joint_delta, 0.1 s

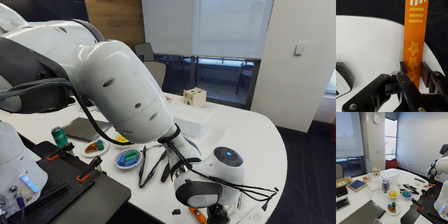R joints -77 62 11 -94 -22 154 -116, 266 -578 21, 0 0 -100, -90 44 0, 27. Camera -60 -619 642, 75 47 -46, 51 -86 -4

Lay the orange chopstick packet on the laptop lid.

R498400513396499502513473
